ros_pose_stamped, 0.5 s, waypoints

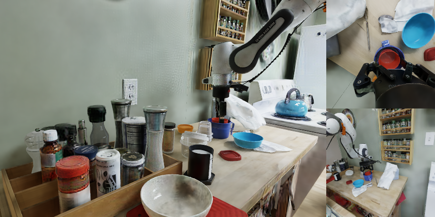R 522 -2 72, -3 -3 -100, -67 74 0, 80. Camera 42 780 292, 73 -66 -19, -66 -75 3
pose: {position: {x: 0.5219, y: -0.0021, z: 0.0724}, orientation: {x: 0.357, y: -0.934, z: 0.010, w: 0.022}}
gripper: {position: 0.0804}

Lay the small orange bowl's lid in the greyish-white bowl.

pose: {position: {x: 0.5206, y: -0.0034, z: 0.1341}, orientation: {x: 0.357, y: -0.934, z: 0.011, w: 0.025}}
gripper: {position: 0.0873}
